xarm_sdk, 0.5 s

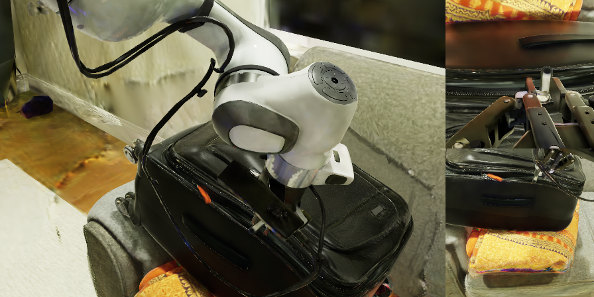R 646 -85 382, 13 38 -91, -9 92 37, 24. Camera 112 -534 907, 61 63 -48, 72 -69 0
arm.set_servo_cartesian([645.9, -84.8, 381.6, 157.8, 9.2, -178.0])
arm.set_gripper_position(229)

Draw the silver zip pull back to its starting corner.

arm.set_servo_cartesian([638.1, -13.5, 400.5, 164.5, 9.1, -178.2])
arm.set_gripper_position(0)
